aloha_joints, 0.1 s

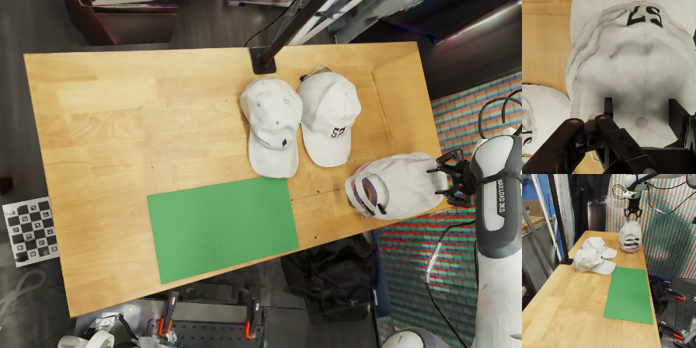R joints -31 36 -7 -73 4 110 -152, 600 -431 225, 1 -3 -100, -91 -42 0, 50. Camera 383 292 886, 19 -35 -92, 15 -91 38
[-0.533, 0.636, -0.124, -1.267, 0.067, 1.925, -2.661, 0.60]

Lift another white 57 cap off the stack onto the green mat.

[-0.549, 0.649, -0.094, -1.267, 0.049, 1.941, -2.634, 0.55]
